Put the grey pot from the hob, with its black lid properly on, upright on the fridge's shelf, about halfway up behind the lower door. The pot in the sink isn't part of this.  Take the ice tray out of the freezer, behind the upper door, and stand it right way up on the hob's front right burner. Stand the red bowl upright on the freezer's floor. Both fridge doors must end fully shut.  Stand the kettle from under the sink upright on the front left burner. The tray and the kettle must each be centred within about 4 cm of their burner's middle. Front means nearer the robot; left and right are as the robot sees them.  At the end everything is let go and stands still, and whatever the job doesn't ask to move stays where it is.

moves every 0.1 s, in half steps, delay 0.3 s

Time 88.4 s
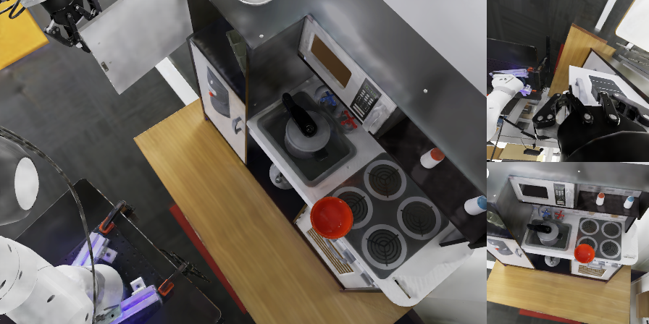C572 R413699387526595482554501584050e404621280

R499500496
R499500496
R493486502
R487472511
R477434519500500500505
R468400527500500502505
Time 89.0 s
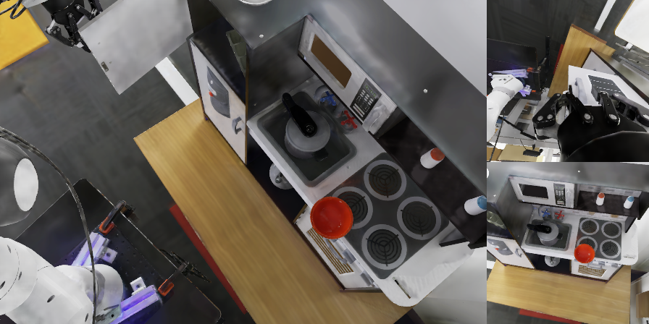C572 R413699387526595483554501584050e404621280

R470362519500500506500
R474342514501500511500
R491348504501496511500
R505360497501492511500
R532392488500478502500
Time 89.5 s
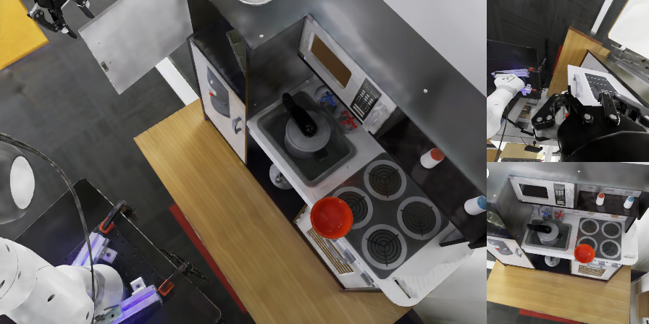C572 R409684389526596486553498585055e402620279

R555418477499468496500
R590452463498454485500
R617472454496444474500
R637500448498436467500
R643518440498434460500
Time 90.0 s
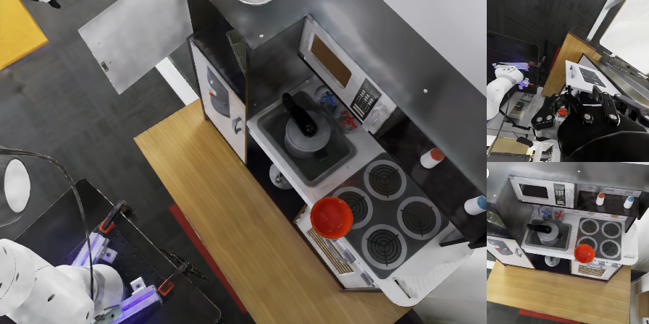C572 R412661388525597493541496591055e401620277

R647534432499432456500
R646544428497432454500
R649558433497430454500
R648572439497432454500
R640594459498438458500
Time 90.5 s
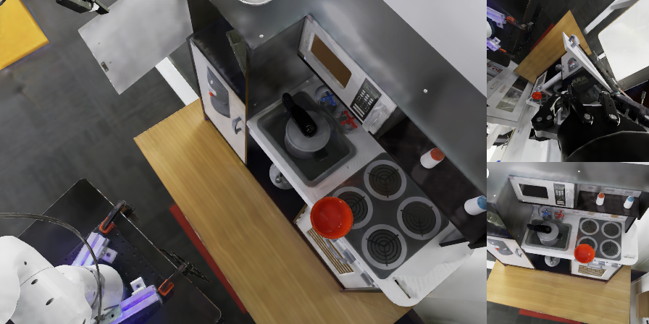C572 R436660384541591509499490600055e394616260

R630610477497444462500
R610626505496454468500
R594636528496464474500
R575644552497474481500
R564650574497484487500
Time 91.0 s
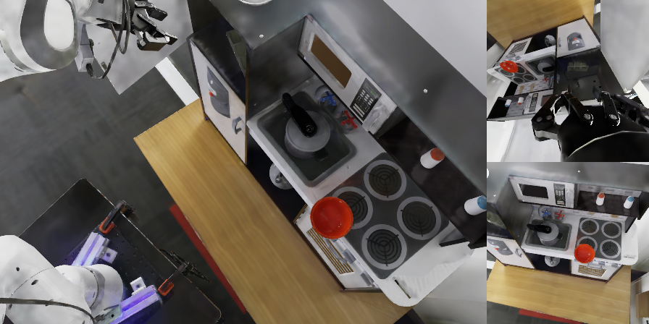C572 R465674377555578530459494591055e387615247

R552648588500494494500
R543642598
R537618598504502501500
R535598596506504501500
R530570584506504500500
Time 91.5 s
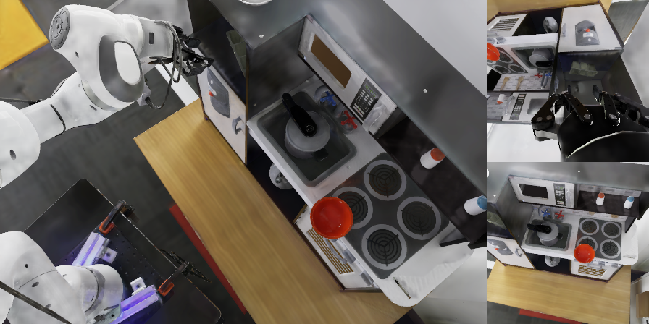C572 R479700381559573535447503585055e397615257

R525552570506504500500
R517528554504504499500
R512512542
R508502535
R505500530503504497500
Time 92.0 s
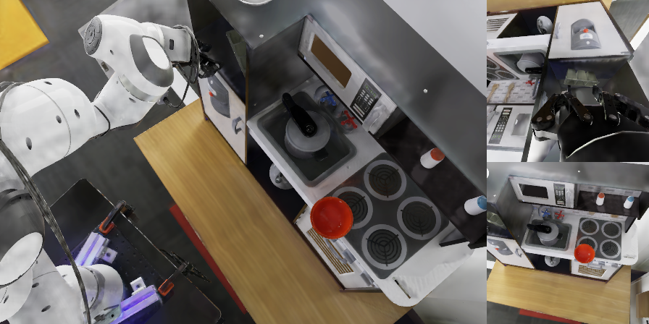C572 R483717390558573535447501585055e411618270

R504500526
R505504522
R504504516
R504504509
R501502502
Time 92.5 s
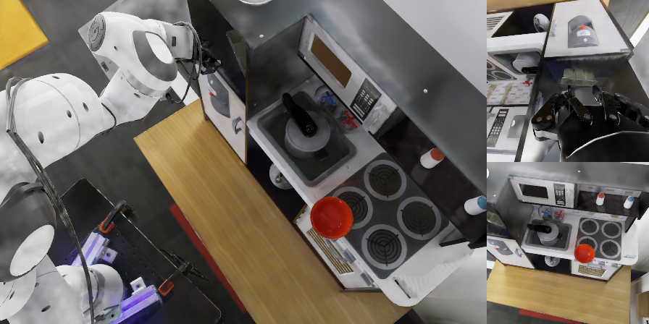C572 R484717393559572536448500585055e414619272

hold
R499498496
R499498496
R499498496
R499498496
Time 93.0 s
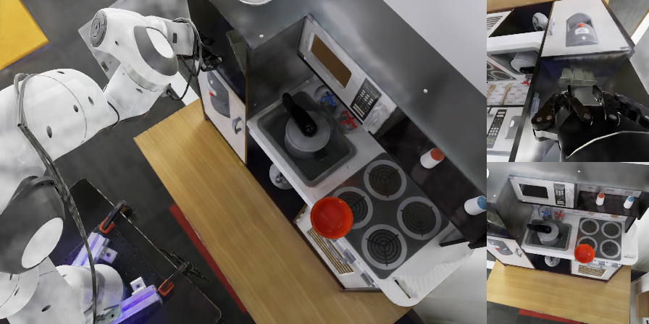C572 R484718395560572535449500586055e416620274

R499498496
R499498496
R499498496
R499498496
R499498496
R499498496
R499498496
R499498496
R499500496
R499502496
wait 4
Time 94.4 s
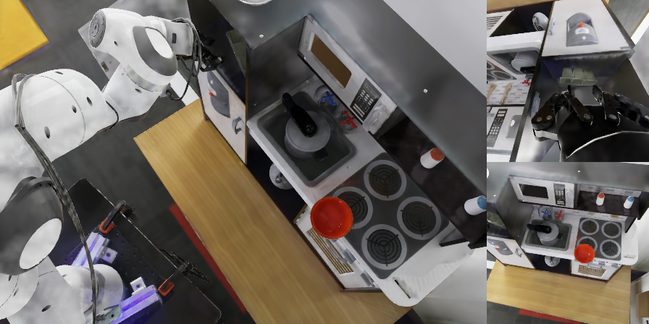C572 R484718395560572535449500586055e415620274

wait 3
R511506507500504500515
R524512512500510502515
R545524526499520504513
R563536543499526506500
R566548558500524508500
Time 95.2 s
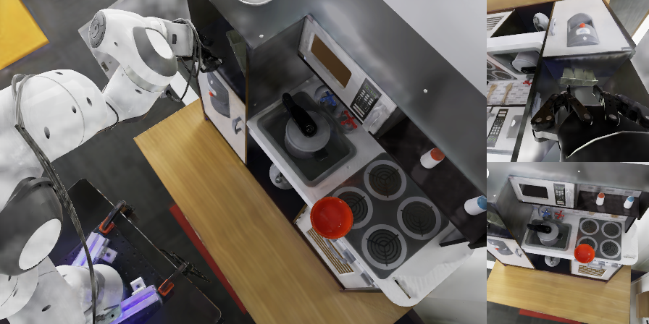C572 R485718394560572534450501586062e416620274

R562556565500520508500
R550560564502512509500
R541556558502508507500
R535552548502504507500
R531548539
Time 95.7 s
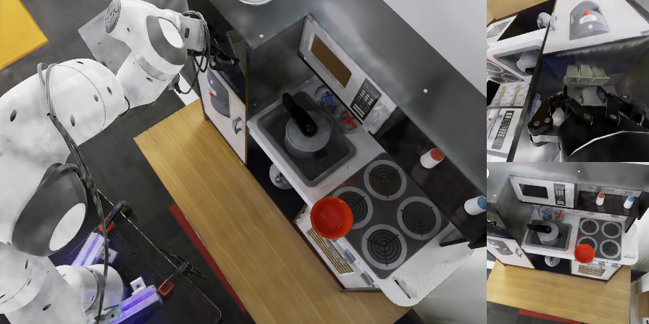C572 R494722397564573525461503592070e421624280

R529542532
R524540529
R518530525
R513522522
R509516521
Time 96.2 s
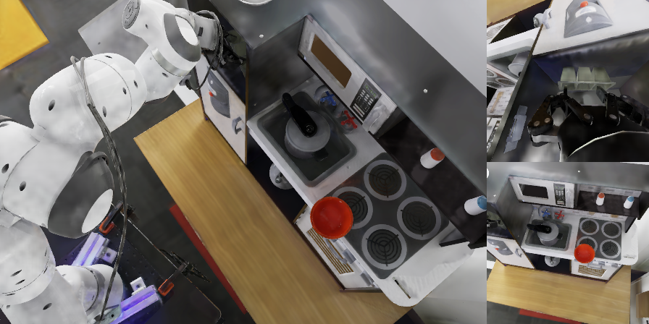C572 R499730402563574524463502593070e427630286

R506514518
R504514516
R506512516
R507512514
R505510512
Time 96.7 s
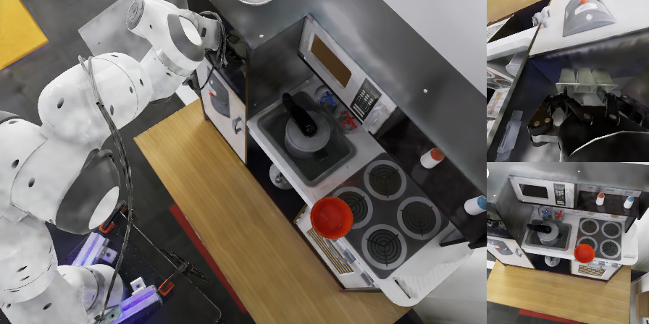C572 R500731403563574524463502593070e429631288

R502506507
hold
hold
R498496500
R496496499
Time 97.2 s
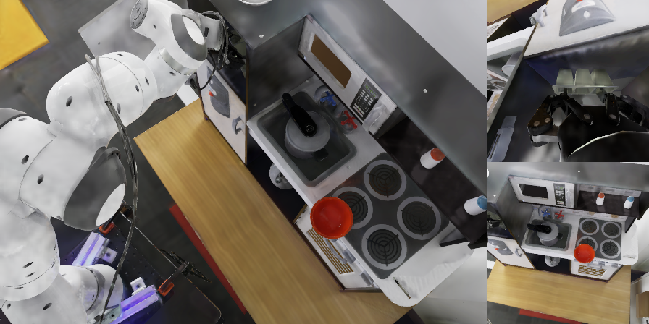C572 R501733405562574524463501593070e430633289

R497498497
R499498498
R499498496
R499498496
R499498496
R499498496498500500460
R499498496498500500460
R499498496498500500460
R499498496498500500460
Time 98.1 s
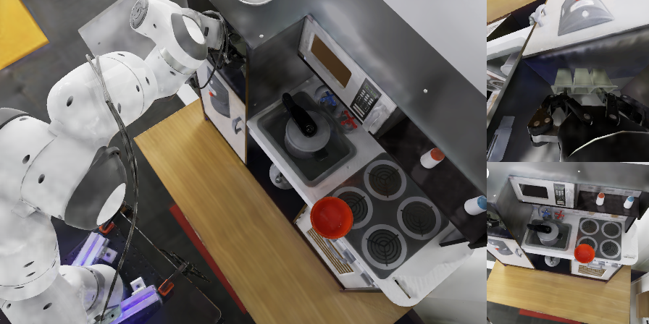C572 R501733406562574525463500593069e431633290

R499498496498500500460
R499498496498500500460
R499498496498500500460
R499498496
R499500496
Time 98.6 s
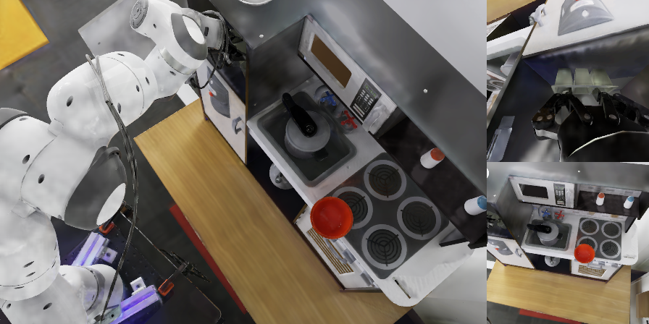C572 R501733406562574525463500593052e430633289

R499500496
hold
R495486495
R492472492
R475464477
R458464462
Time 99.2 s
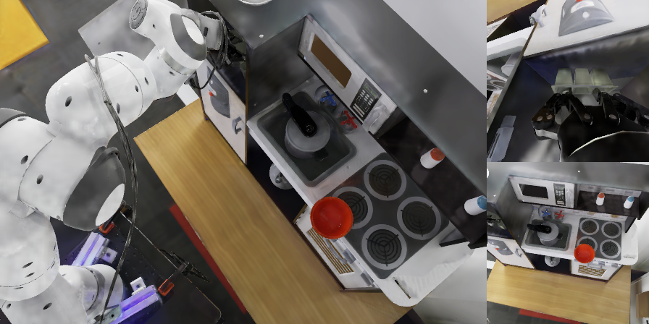C572 R501733405562574525463500593052e430632289

R451472459
R453478459
R466488471
R480494482
R487500493
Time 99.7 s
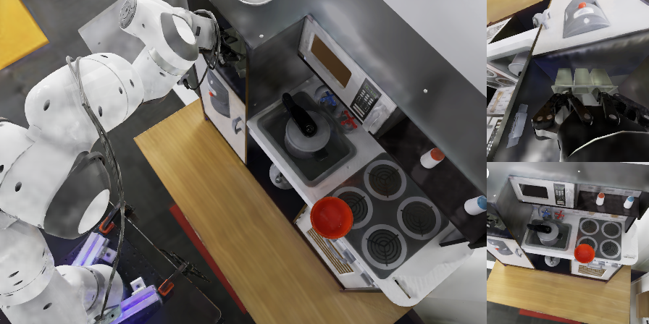C572 R497727401563574525462501593052e426628285

R492502500
R493504502
R495502505
R495502505
R497500505
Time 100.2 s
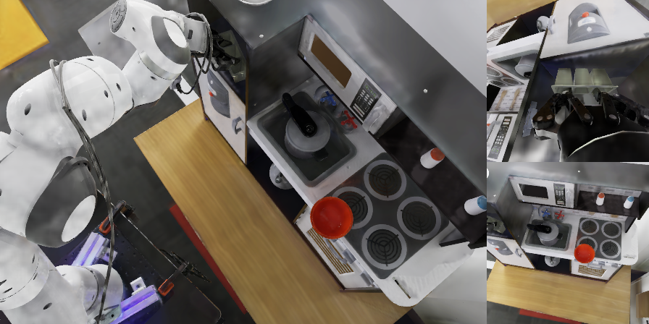C572 R494726398563574524462502593052e423626282

hold
hold
R504500501
R504500501
hold
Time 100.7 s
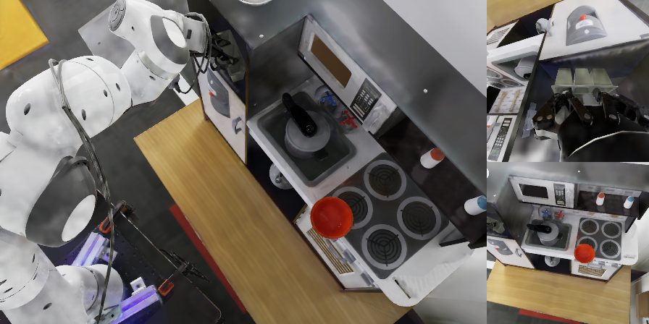C572 R493726398562574524463501593052e423626282

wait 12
R491500487
R480496474500498502490
R454490437499494506490
R431482400496490509490
R419470356495486511490
R419458323493484511490
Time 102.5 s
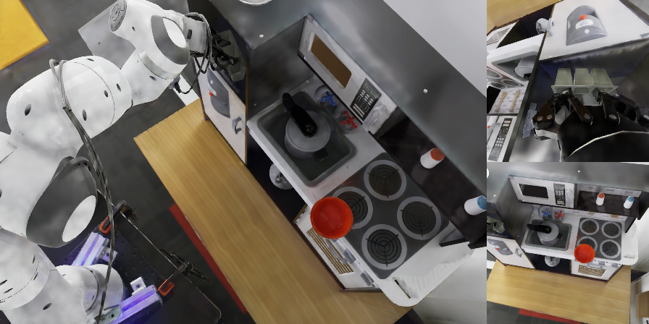C572 R492726398562575524463501593052e422625281

R446454300493488511490
R473454289496492509490
R521458297497496505490
R555464310500500502490
R590472335502502500490
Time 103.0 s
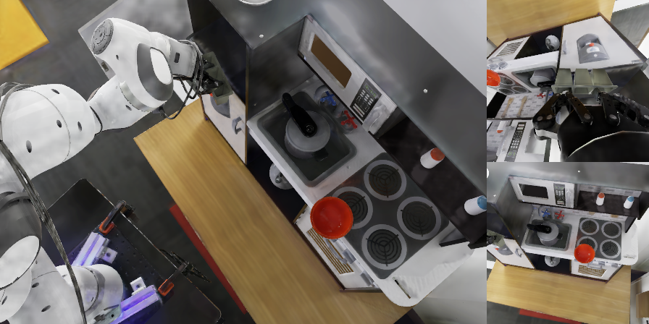C572 R482724377553581524458501591052e409618267

R612478361504504501490
R627484382504506501490
R636486396504508499490
R641488408504508499490
R649490416504508499490
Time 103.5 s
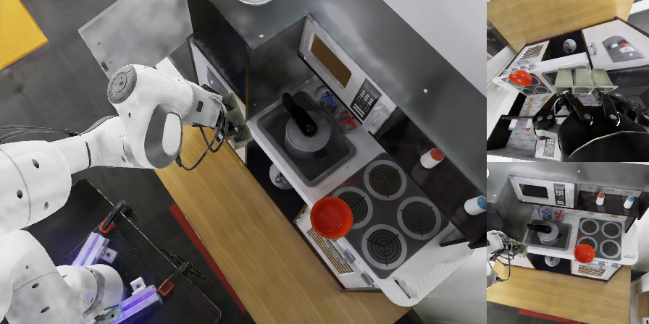C572 R497718345552583519463502593052e398615253

R657490420504508499490
R662492422502508499490
R665494420503508497490
R667496421503508497490
R665502418501506494490
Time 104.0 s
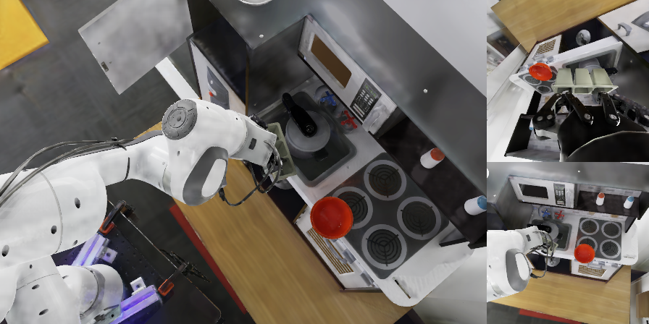C572 R523716324553583515472501596052e406615253

R666508414502504492490
R665522410502500490490
R662532405501496490490
R655548401501492488490
R647560401502488484490
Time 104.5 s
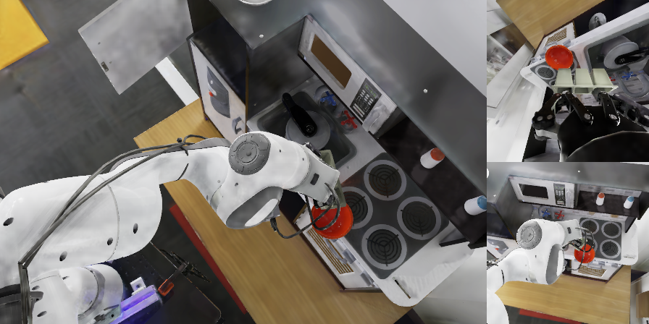C572 R551717307554583512479500598052e420618257

R634576404503482482490
R624588402501478480490
R612590409501476480490
R606588416503478480490
R593580441503484482490
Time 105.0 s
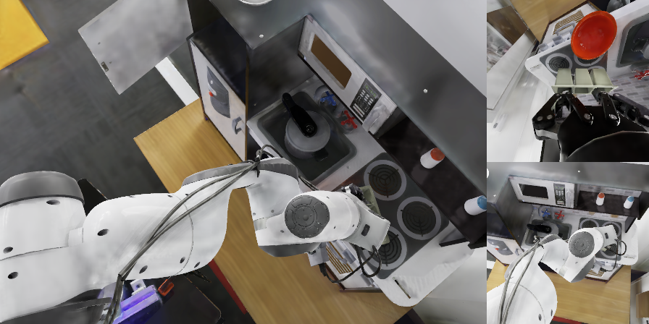C572 R575728288557581516475499597052e439626256

R585574466502488484490
R566560492501492488490
R551550509499494489490
R537536509499496489490
R528528503496496491490
